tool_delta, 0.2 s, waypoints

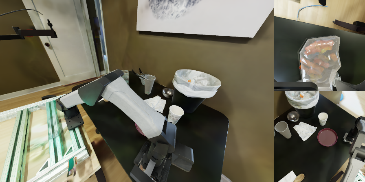R 113 497 168, -5 100 -7, -83 -1 56, 74. Camera 514, 4 56 83, 100 -6 0

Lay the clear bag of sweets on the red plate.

R506504507499501501500
